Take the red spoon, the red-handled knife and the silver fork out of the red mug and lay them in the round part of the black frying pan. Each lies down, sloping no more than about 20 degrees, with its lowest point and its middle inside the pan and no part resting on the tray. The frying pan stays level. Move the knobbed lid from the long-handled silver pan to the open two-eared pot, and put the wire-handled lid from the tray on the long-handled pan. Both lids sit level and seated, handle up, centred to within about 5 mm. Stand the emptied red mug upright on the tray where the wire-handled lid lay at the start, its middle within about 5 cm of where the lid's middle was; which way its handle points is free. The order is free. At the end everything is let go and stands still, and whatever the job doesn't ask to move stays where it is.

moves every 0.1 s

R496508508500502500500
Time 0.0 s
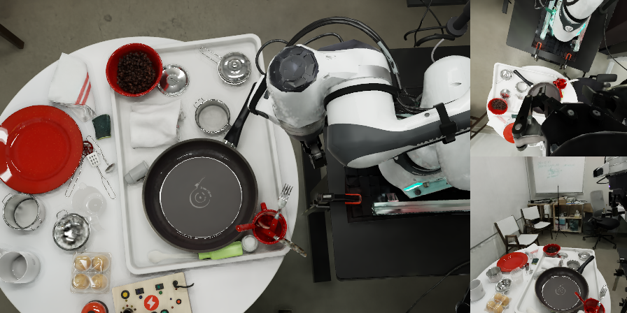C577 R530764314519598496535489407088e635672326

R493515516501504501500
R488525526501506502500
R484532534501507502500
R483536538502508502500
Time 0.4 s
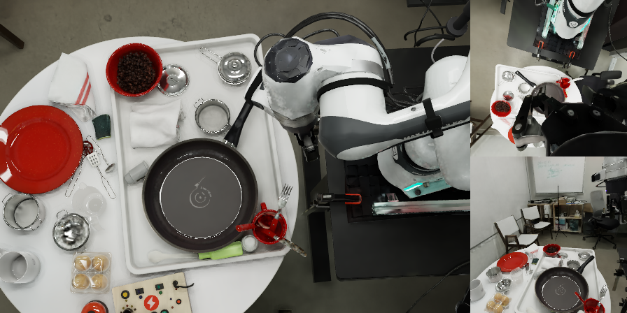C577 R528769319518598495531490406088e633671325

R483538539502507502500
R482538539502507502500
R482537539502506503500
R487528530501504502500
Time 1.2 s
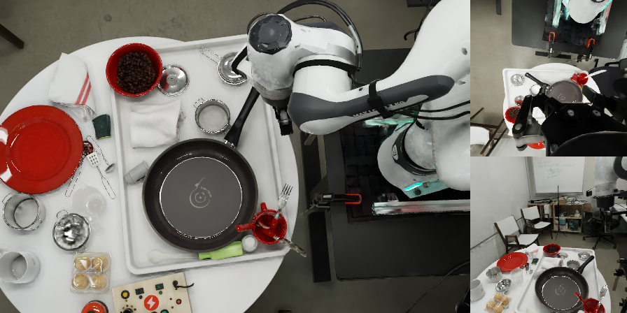C577 R520787338514599495516492402088e616666325

R487528531502504502500
R486529533502505502500
R483531537502506503500
R486525532502504502500
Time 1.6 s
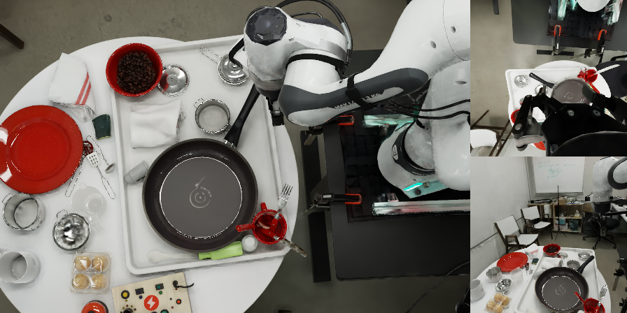C577 R517796345511599495510493401088e606665326

R485526534502504501500
R483527535502504502500
R480531539502505502500
R484525532502504502500
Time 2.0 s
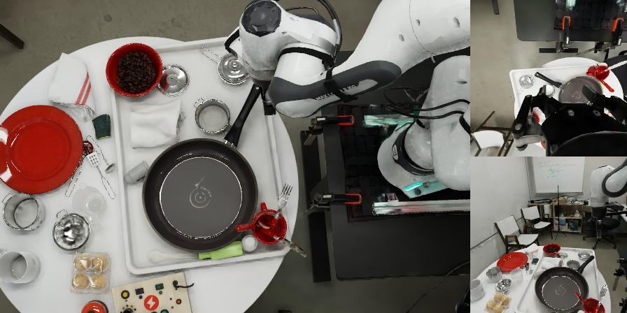C577 R513803354510599496505496400088e596665327

R483527532501505501500
R481529532501506502500
R479532536501507503500
R483526531501505502500
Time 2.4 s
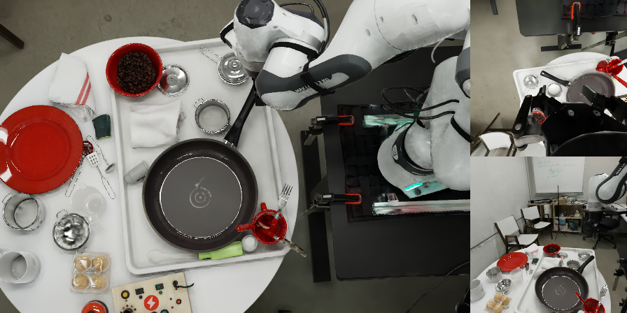C577 R510809360508600497500497400088e586666329

R484528532501505502500
R482529534501505502500
R480532537501506503500
R484526532501505502500
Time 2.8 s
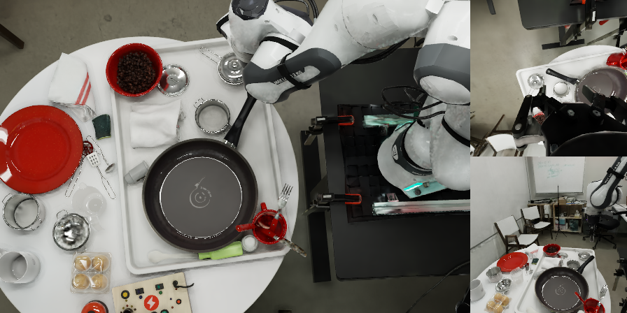C577 R506818369507600497493497400088e573670331

R484529533501505502500
R483531533501506502500
R481535535502506503500
R484529529501505502500
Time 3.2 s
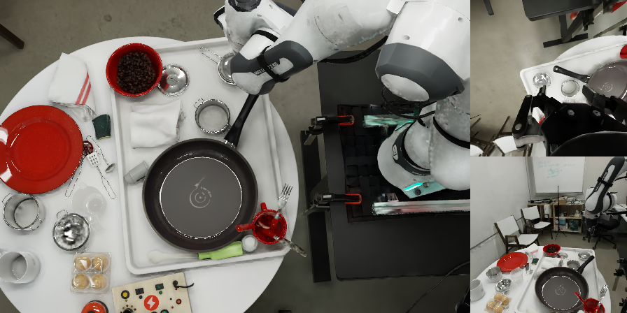C577 R503826377505600497487498401088e563675333

R484532528501505502486
R482535529501505502486
R480538531502506503489
R484531526502505503500
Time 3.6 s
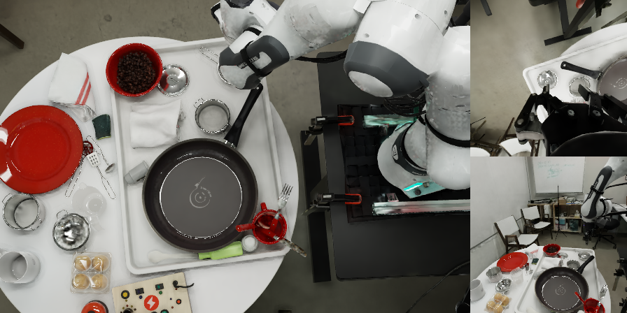C577 R500835384504600498481499402074e554681337

R485532525501505503477
R486530522501504503477
R486528521501504503478
R487525519501504503488
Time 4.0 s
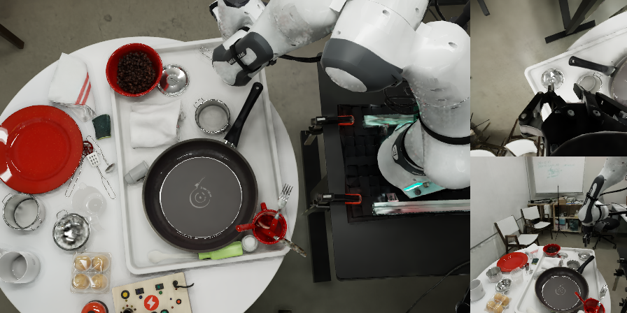C577 R497843390503600499476500403052e547688341

R488522517501503503500
R490516513501502503500
R491513511500501502490
R492511509500501502490
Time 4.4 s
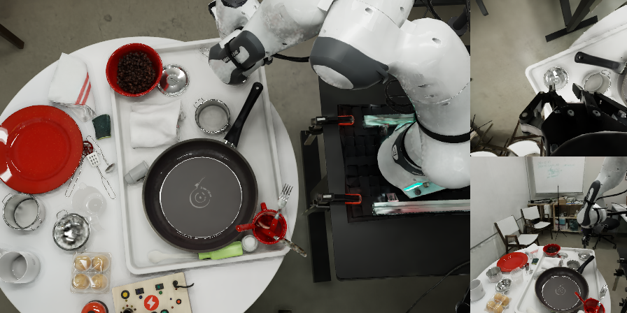C577 R496848393503600499474500404045e544692344

R492510509500501503493
R493510509500502503500
R493510509501502503500
R494510509
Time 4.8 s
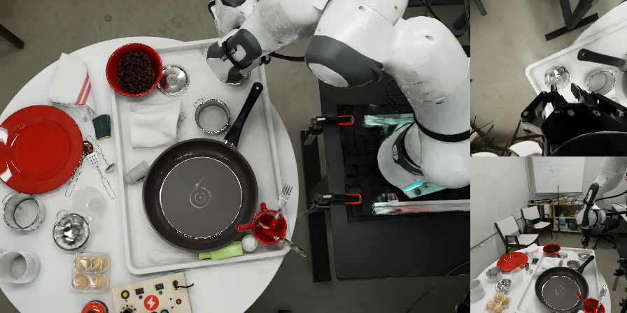C577 R495850394502600499472500404041e543694345

R494508507
R495506505
R495503504
R495502504
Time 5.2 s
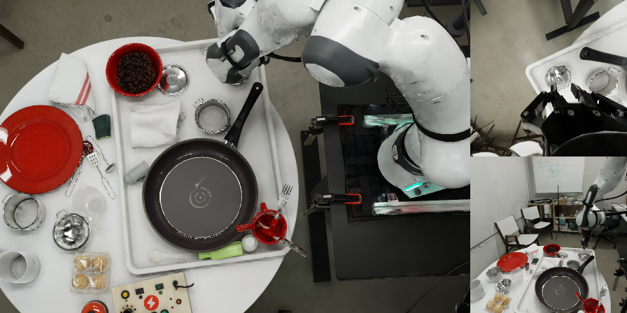C577 R495852395502600500472500404041e542695346

R496501504
R496501504
R497501503
R498501502
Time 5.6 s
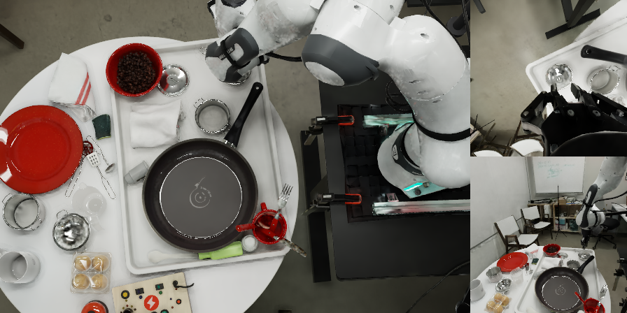C577 R494852396500600500471500404041e542696346

hold
hold
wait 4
R501510500
R501519500
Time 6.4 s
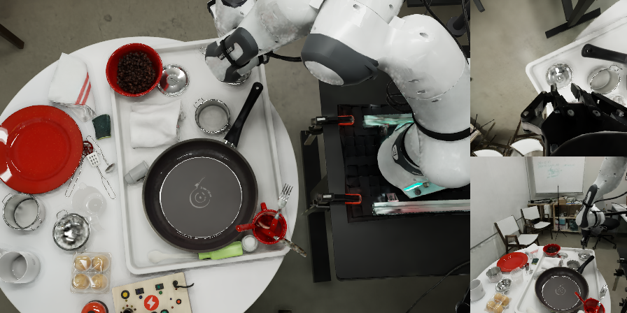C577 R493852396500600500472500404041e541696347

R501520500
R501523501
R500522502
R499520502
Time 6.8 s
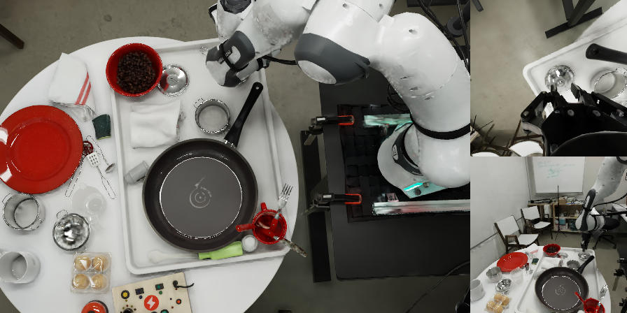C577 R494859395500600500472500404041e539700349

R499514502
R499511502
R499509502
R499509501
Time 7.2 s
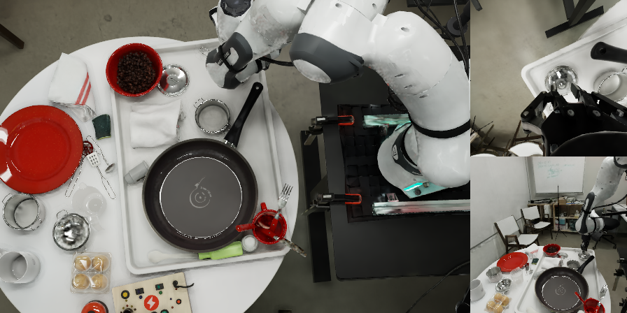C577 R494862396500600500472500404041e538703350

R499509501
R499510501
R499509501
R500508501
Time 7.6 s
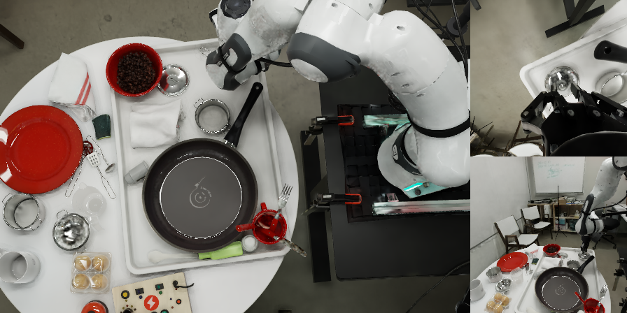C577 R494865396500600500472500404041e537705351

R500505501
R500503501
hold
hold
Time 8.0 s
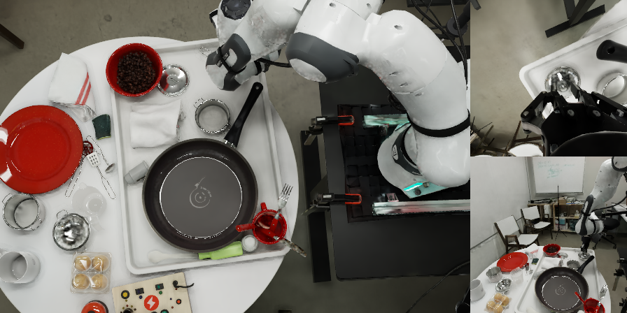C577 R494866396500600500472500404041e536706352

hold
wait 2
R500500500500500500460
R500500500500500500460
R500500500500500500462
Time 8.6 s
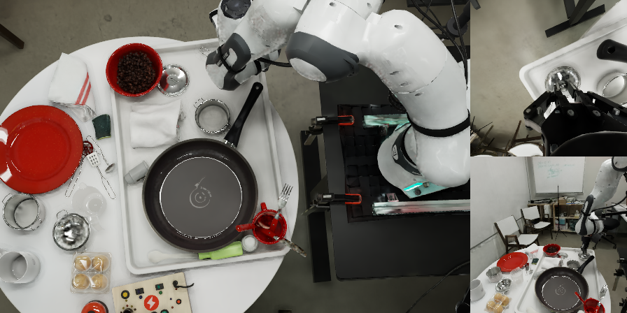C577 R494866396500600500472500404022e537706352

R500500500500500500473
R500500500500500500483
R500500500500500500484
R500500500500500500484
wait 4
R500488495
R499476490
R494466478
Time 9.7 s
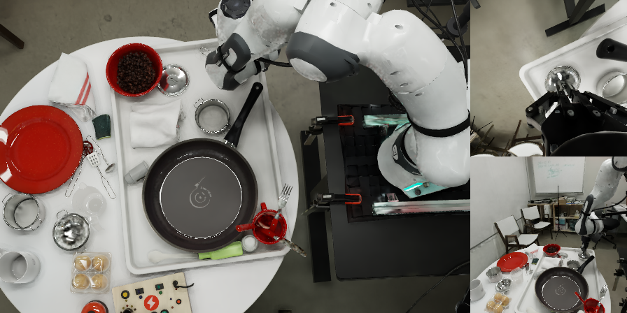C577 R493865396499600500472500404016e537705351

R489458465
R493462463
R499470467499502497490
R505479475498502497490
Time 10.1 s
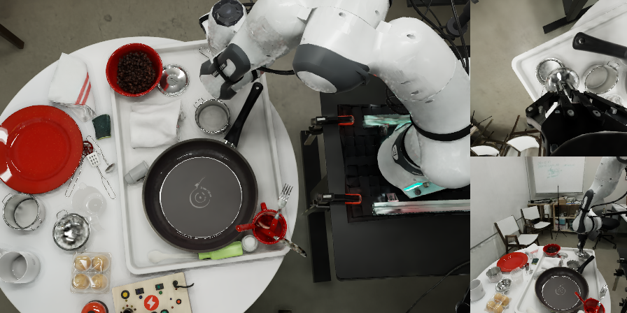C577 R487857388497600501474501404016e538700345

R509485483498502496490
R510487487498502496490
R509488487498503496490
R508488488498502497490
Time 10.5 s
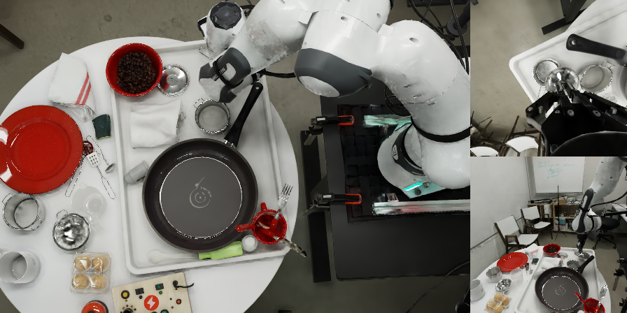C577 R486856386498600501473500404016e538699343

R508488489499502497490
R509489490499502497490
R510489492499502497490
R510489492499502497490
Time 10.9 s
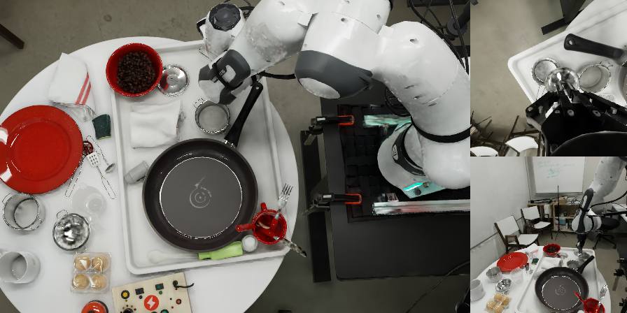C577 R486856385498600501473500404016e538699343

R510489493499502497490
R508490493499502498490
R506492495
R504495497
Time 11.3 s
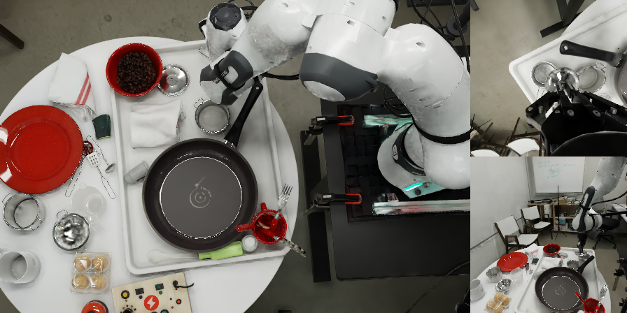C577 R488853383499600500471500404016e539696341

R502499500
R501501502
R499503502
R499503502
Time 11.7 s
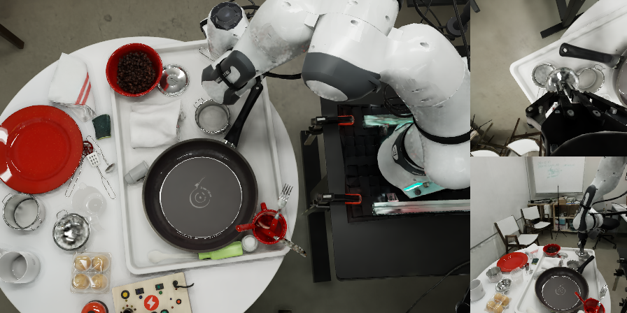C577 R489852383500600500471500404016e540695340

R498503501
R498503501
R498503501
R498503501
R498503501
R498503501
R493504490
R487504479
R481504467
R477504458
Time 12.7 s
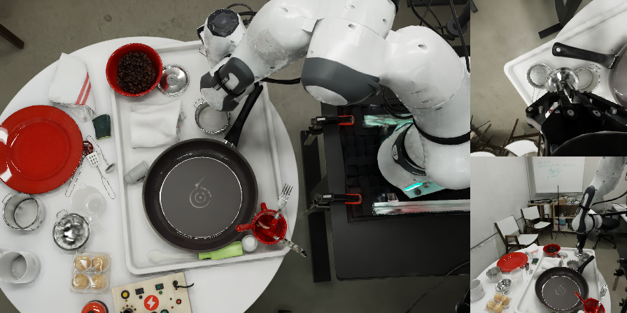C577 R487853377501600499471499404016e539696338

R476504457
R478506460
R481507467
R485508475
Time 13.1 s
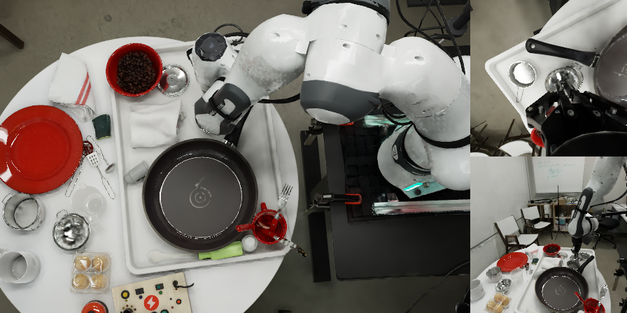C577 R482854365501600499472499404016e537696332

R488512483
R491514489
R492515493
R493511497
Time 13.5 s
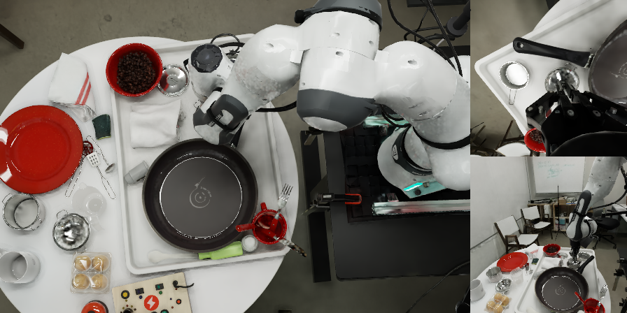C577 R480858360502600499472499404016e535698330

R493510498
R493510499
R493509499
R494510499
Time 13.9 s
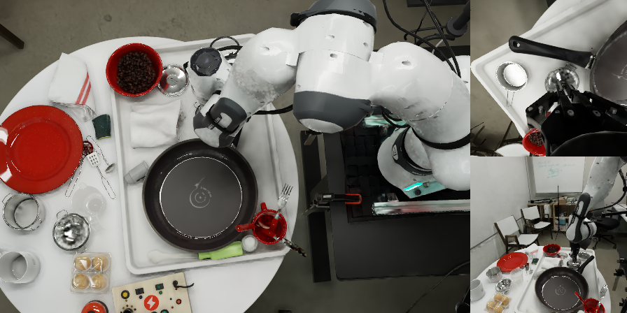C577 R480860359502600499472500404016e533700330

R494510499
R494509500
R494508500
R494505501
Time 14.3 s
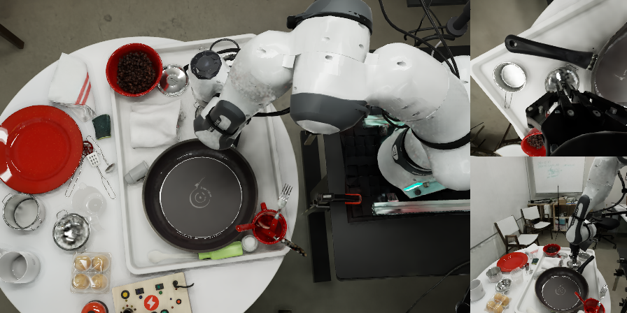C577 R480862359503600500473500404016e532702330

R494503501
R494502501
R494501501
R494501501
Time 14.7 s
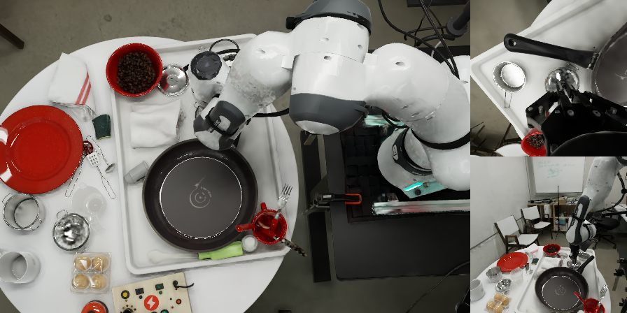C577 R480862359502600500472500404016e532702330

R496502500
R497502500
hold
hold
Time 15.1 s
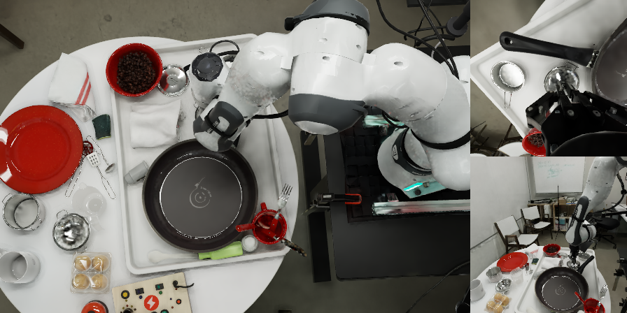C577 R479863359500600500470500404016e532703330

hold
hold
hold
hold
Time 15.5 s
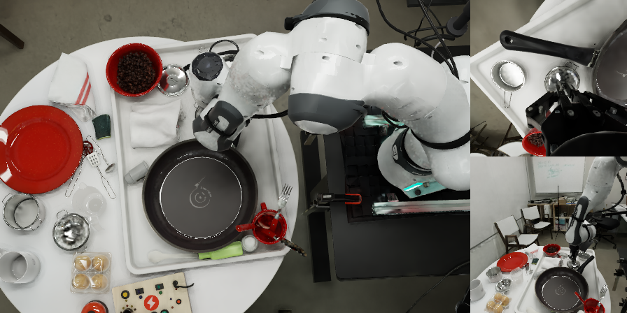C577 R479863359500600500471500404016e531703330

hold
hold
R501499500500500499516
R501499500500500499516
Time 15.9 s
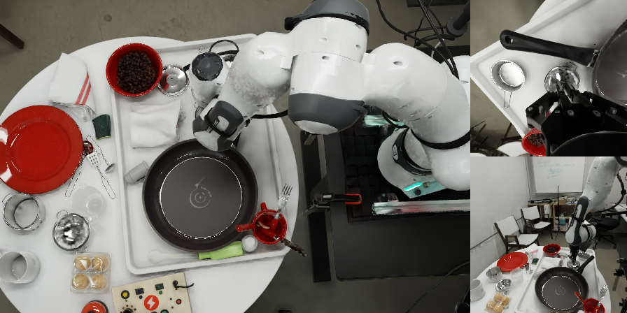C577 R478863359500600500471500404020e531703330

R501499500500500499516
R501499500500500499507
hold
hold
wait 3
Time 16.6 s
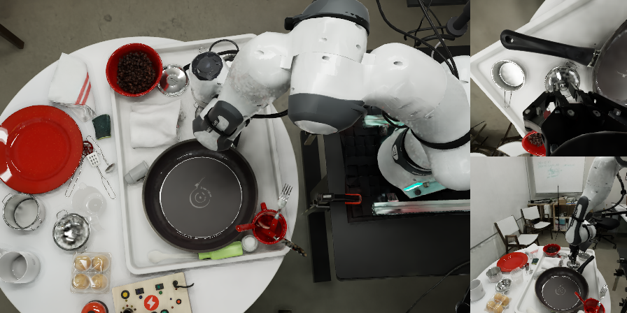C577 R479863359500600500471500404032e531703330

hold
hold
R501488499
R501476500
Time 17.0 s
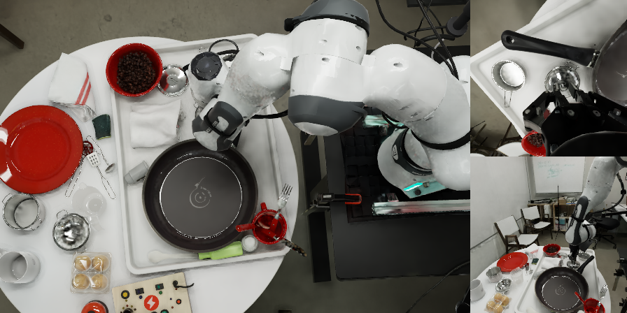C577 R479862359501600500472501404032e532703329

R491472510
R481471518
R479476521
R474486527
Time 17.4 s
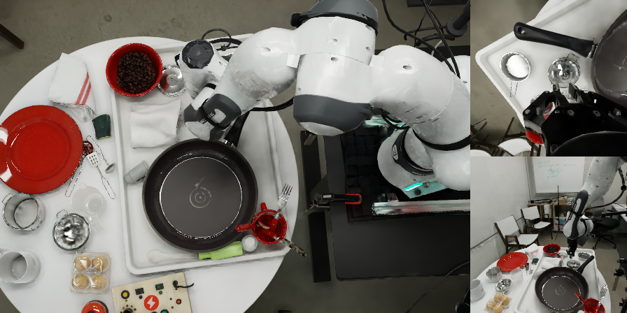C577 R473855364500600500472500404032e533700329

R471495530
R469502532
R466508535
R464512538
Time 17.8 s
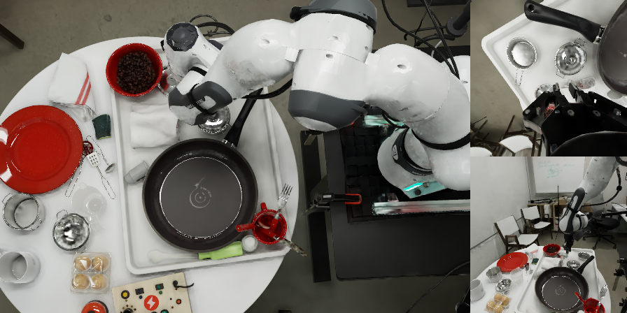C577 R465852372500600500472500404032e532702331

R463514538
R465517535
R469519531
R474520526
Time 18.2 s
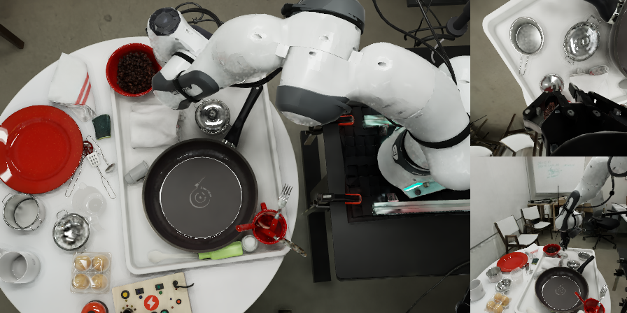C577 R456854380500600500472500404031e529710335

R479519522
R483517518
R488514514
R490513512
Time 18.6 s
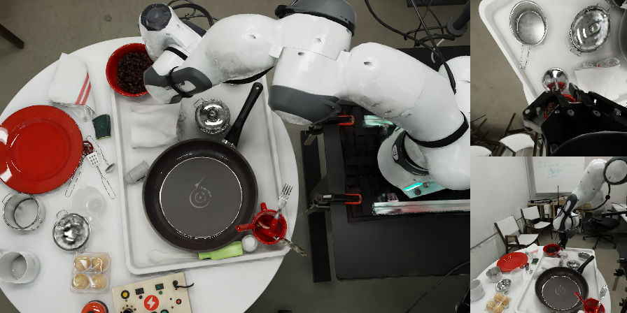C577 R451857384500600500472500404031e527715337

R492512511
R493512511
R493512512
R494512512
